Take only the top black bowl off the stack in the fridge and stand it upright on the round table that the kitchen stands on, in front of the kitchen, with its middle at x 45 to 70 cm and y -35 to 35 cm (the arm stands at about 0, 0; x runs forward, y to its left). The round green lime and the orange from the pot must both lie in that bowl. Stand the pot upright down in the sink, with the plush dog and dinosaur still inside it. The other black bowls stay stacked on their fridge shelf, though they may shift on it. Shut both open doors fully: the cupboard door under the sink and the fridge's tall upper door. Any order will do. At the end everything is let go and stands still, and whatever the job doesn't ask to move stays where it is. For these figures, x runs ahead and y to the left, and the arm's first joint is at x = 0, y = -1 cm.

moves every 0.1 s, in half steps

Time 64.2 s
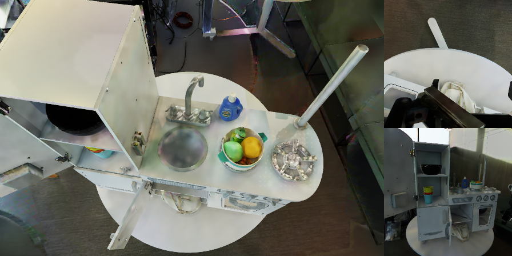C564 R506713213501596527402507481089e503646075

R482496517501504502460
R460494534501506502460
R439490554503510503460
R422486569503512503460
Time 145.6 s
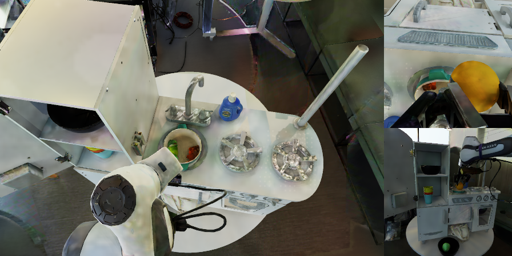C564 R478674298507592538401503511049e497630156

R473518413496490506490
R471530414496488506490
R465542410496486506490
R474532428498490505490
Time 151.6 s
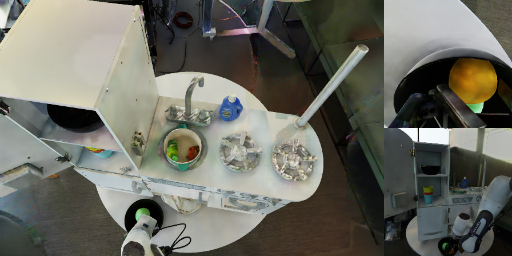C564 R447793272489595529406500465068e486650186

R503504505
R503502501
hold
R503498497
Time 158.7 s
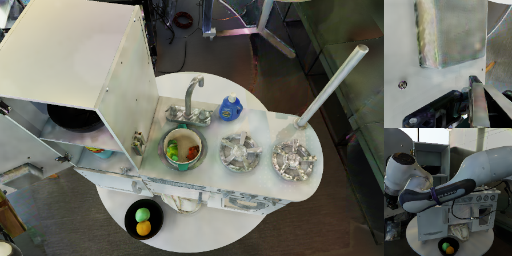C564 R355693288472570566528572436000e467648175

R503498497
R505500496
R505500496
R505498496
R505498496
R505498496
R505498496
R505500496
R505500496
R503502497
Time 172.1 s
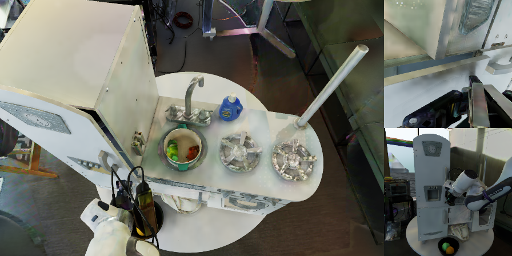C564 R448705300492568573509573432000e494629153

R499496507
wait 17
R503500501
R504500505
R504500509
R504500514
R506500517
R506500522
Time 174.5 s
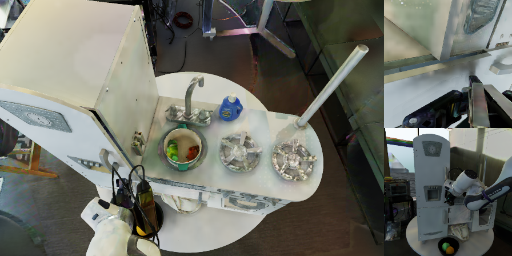C564 R448704301491567573508574433000e494630154

R506502523
R508504527
R507506530
R507506530
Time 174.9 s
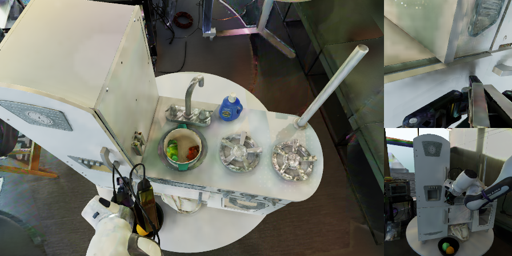C564 R449703302491567574508574433000e494630155

R505506531
R505506531
R505506531
R506506532
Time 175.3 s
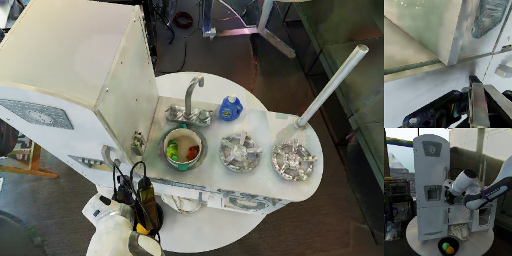C564 R449703303491567574508574433000e494630155

R500500500500500500500
hold
hold
hold
R497494484500500500540
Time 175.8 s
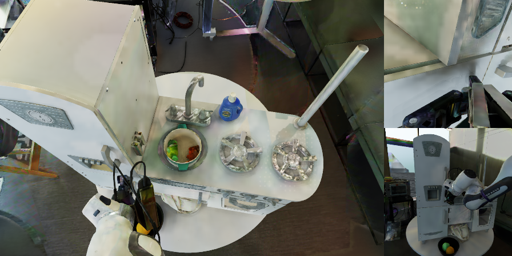C564 R449704303491567574508574433001e494630155

R495488465500500500540
R492478440500500500540
R491468418500502500540
R495472417500502500540
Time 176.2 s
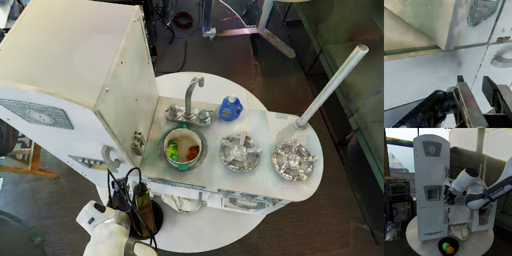C564 R446700298490566574509575434035e495629150

R497472407497504499540
R499476402497504499540
R499478403496504500540
R500480405496504500531
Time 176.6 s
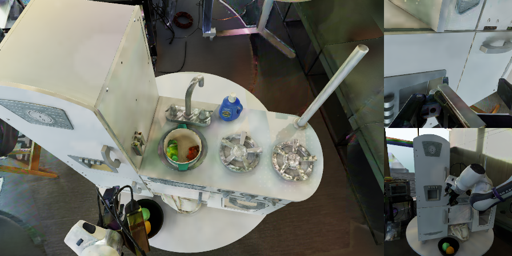C564 R444695286490566575509576435072e496626139

R502484413496506500522
R502486424496506500513
R503490435496506500500
R504494447494504501500
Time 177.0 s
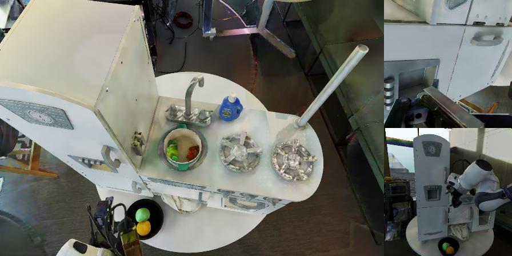C564 R443692277490565575509576435089e497626129

R504498456494504501500
R505500463496504500500
R505502467
R504502470
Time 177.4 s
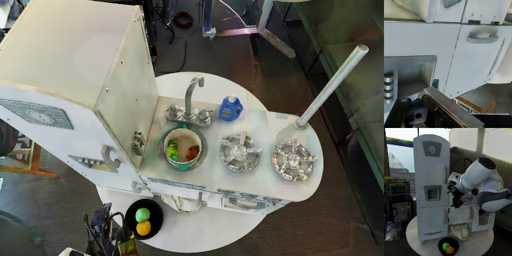C564 R442691273491566575509576435089e498626125

R504500470
R502500471496504500500
R502500475495504503500
R504502480495504503500
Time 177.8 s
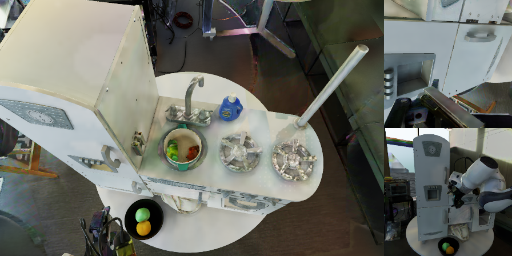C564 R442690271491565575509576435089e499626123

R504504485495504503500
R506506489
R504508489
R505508491
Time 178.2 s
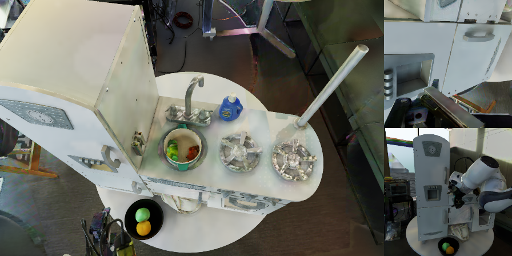C564 R442690270491566574507575434089e499626122

R503504492
R502502495
hold
hold
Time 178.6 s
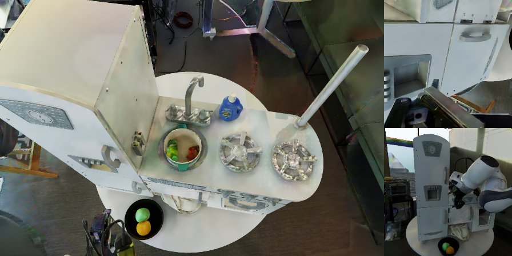C564 R442691269491567574506574433089e499626122

hold
hold
hold
hold
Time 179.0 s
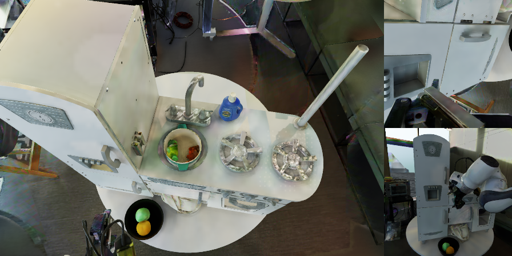C564 R442691269491567574507574433089e499626121

hold
hold
hold
hold
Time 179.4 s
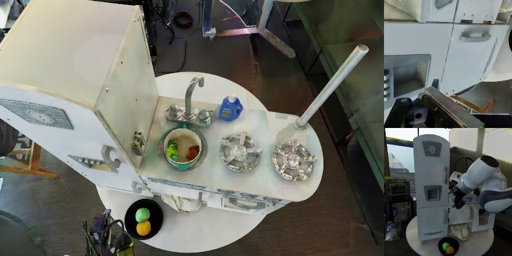C564 R442691269491567574507574433089e499626121

hold
hold
hold
hold
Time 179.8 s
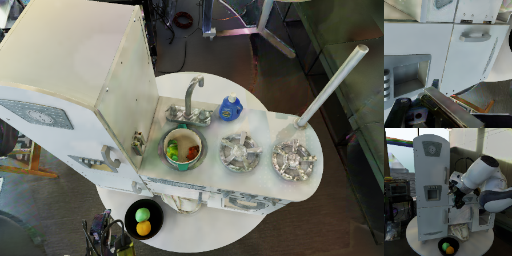C564 R442691269491567574507574433089e499626121

hold
hold
hold
hold
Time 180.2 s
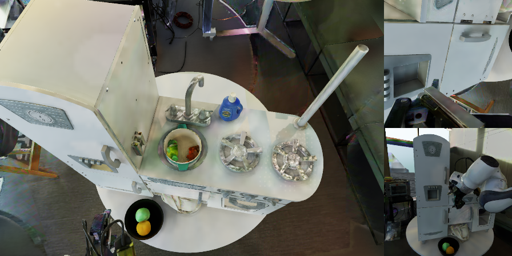C564 R442691269491567574507574433089e499626121

done
